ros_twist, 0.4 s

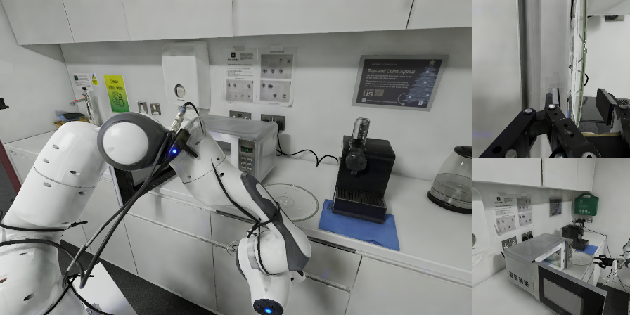R 638 -226 11, 90 41 -12, 11 4 99, 44. Camera 38 -539 580, 67 61 -42, 67 -74 -1

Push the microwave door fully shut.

twist: {linear: {x: -0.092, y: 0.025, z: 0.046}, angular: {x: -0.27, y: 0.06, z: 0.14}}
gripper: {position: 0.044}
